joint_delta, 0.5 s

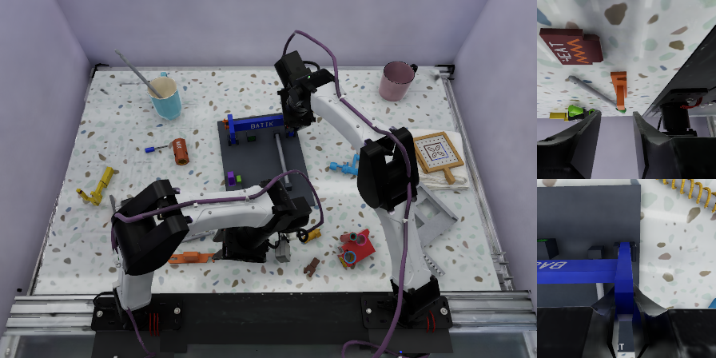R joints 29 132 120 -52 9 18, 468 -61 81, 45 8 -89, 15 -99 -1, 12. L joints -65 109 75 -78 -10 23, 134 120 66, -1 41 -91, -100 -1 1, 37. Camera -168 10 949, 48 0 -88, -1 -100 0

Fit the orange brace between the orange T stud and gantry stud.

R500500500500500500488 L500504455500472487501
